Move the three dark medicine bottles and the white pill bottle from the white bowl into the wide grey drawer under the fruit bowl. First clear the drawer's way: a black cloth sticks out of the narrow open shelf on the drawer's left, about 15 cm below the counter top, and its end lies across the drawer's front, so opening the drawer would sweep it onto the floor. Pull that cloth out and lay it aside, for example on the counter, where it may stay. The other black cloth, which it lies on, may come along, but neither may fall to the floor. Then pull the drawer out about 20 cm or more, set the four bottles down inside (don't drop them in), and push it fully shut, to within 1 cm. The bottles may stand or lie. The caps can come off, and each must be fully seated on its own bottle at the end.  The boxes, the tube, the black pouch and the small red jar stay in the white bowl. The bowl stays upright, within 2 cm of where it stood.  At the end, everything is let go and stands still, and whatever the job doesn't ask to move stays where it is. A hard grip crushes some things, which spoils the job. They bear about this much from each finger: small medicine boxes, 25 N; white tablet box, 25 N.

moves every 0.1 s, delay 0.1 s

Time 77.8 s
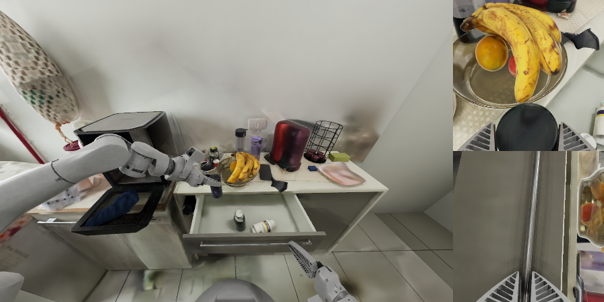C533 R564662315467527591492404525009e566586181 L486614363554571546566499425063e381544267 E500533

L499499502
L498500503
L498500503
L498500502
L498500501
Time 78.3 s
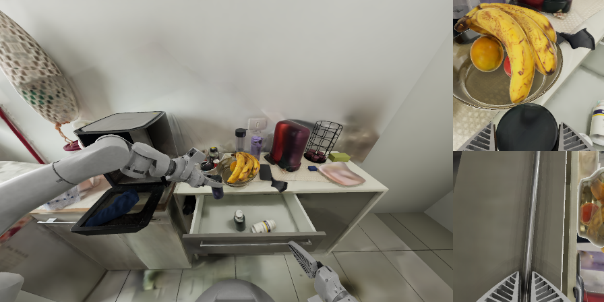C533 R564662315467527591492404525009e566586181 L486614363554571546565499424063e382545267 E500533

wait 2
L500506501e500503499
L501523502500499500490e502511500
L505546499500498499490e504522499
L510564493e506532496
L513574483e508537494
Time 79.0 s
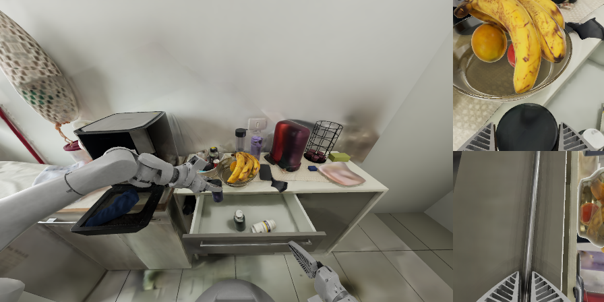C533 R564662315467527591492404525009e566586181 L486630364552570548566502425063e383552266 E500533

L517574473e509538490
L519568467e509535488
L518554467498502499490e508528488
L512532477e505517491
L507512489e502507496
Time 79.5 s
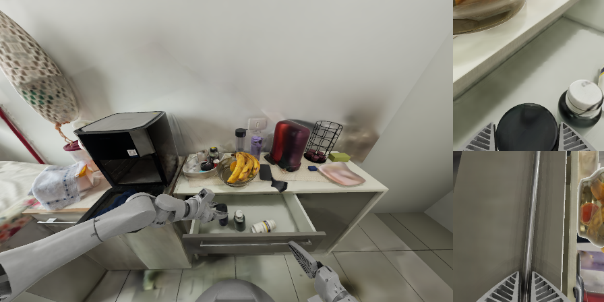C533 R564662315467527591492404525009e566586181 L492658353553571546565501424063e387565262 E500533

L503503496
hold
hold
hold
L501506500
L500512500
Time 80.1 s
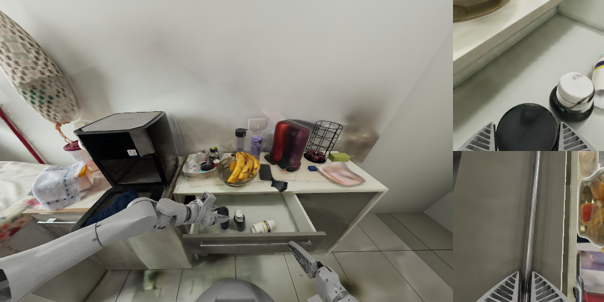C533 R564662315467527591492404525009e566586181 L494661351554571546565500424063e387567261 E500533

L501514499
L501512499
L501506499500500499518
L501501499500500499518
L501499499500500500517
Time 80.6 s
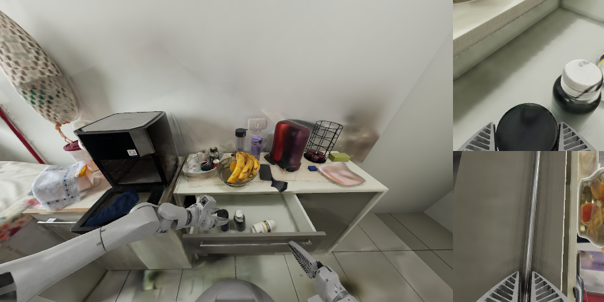C533 R564662315467527591492404525009e566586181 L493666351554570546565500424076e388569261 E500533

hold
hold
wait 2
L500492500
L500484499
L498468500
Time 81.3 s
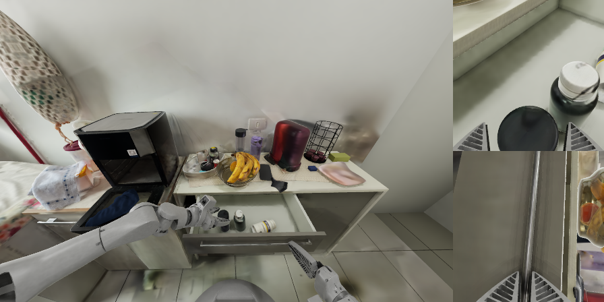C533 R564662315467527591492404525009e566586181 L494664351554571546565500424079e388568261 E500533

L497457501
L495454510
L494455518
L493455526501500500495
L493455529501500499495
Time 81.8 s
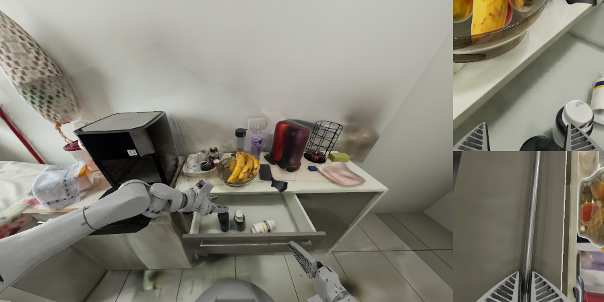C533 R564662315467527591492404525009e566586181 L491641357554571546565500424078e385559264 E500533

L493455530500500499494
L493455530
L496464524
L498474517
L500486507
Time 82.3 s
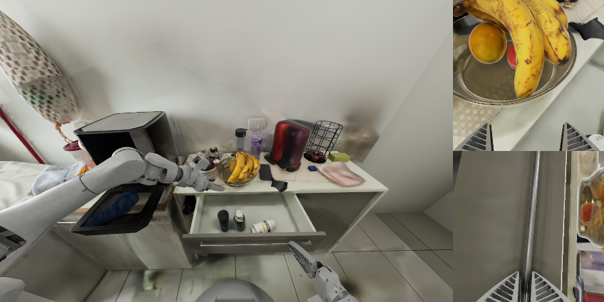C533 R564662315467527591492404525009e566586181 L488625369554570546565500424071e385555270 E500533

L501494502
L502498500
L502499499
L502499499
L501499498
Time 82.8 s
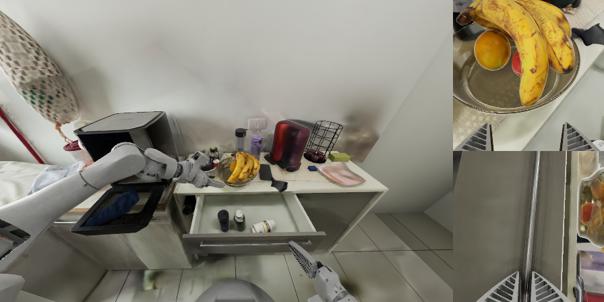C533 R564662315467527591492404525009e566586181 L488622370554570547565500424071e385554271 E500533

hold
hold
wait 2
L498497511501498500500e502502503
L493490539504492498500e507506511
L486482571506484496500e514511522
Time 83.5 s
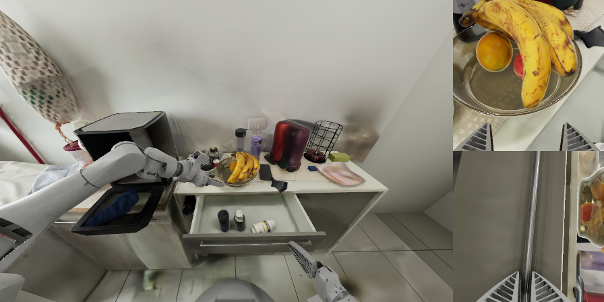C533 R564662315467527591492404525009e566586181 L487621374553569549567500426071e387555273 E500533

L481475592507479494500e521513532
L480472598507477494500e527511538
L482473592506478495500e531506541
L486476577504481496500e531501539
L492481557503485498500e527497531
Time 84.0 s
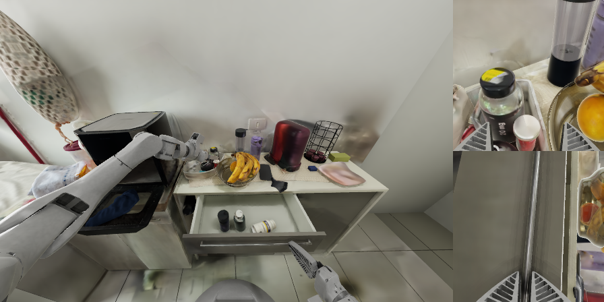C533 R564662315467527591492404525009e566586181 L475612417535561572590500456071e397560288 E500533

L498487534502491499500e518496520
L502492514501497499500e508498509
L501496504
hold
hold
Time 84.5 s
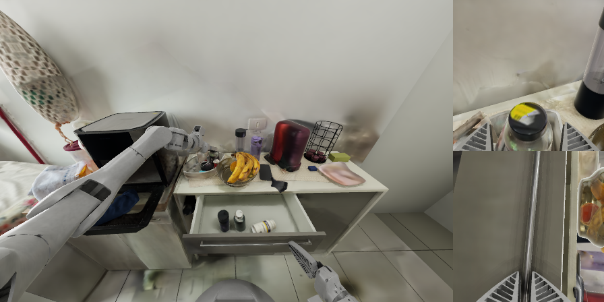C533 R564662315467527591492404525009e566586181 L473608430527559576594500466071e404559296 E500533

hold
L502503505
L504507509
L504509512
L504507512
L503504509
L503505509
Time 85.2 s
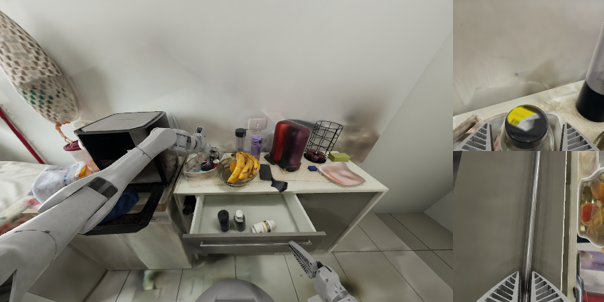C533 R564662315467527591492404525009e566586181 L475612434528559576594499466071e407559299 E500533

L503507511
L504508512
L504507513501499501500
L503505510
L502501505501500500460
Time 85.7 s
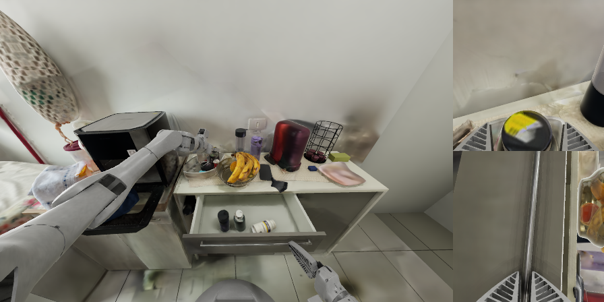C533 R564662315467527591492404525009e566586181 L477616438527559576594500467071e410558301 E500533

L500499502501500500460
L499500501501500501460
L498500501501500501460
L498500501500499501460
L498494501
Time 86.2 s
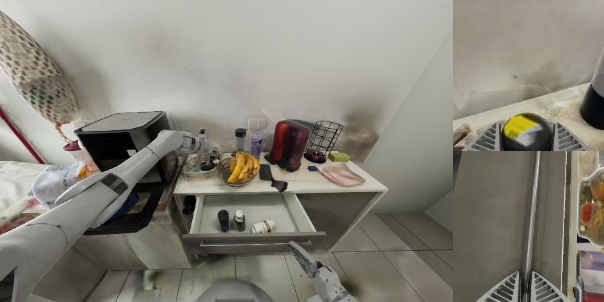C533 R564662315467527591492404525009e566586181 L478616439527559576594499467053e411558302 E500533

L499489500
L500473500
L501460500
L501449501
L501445501
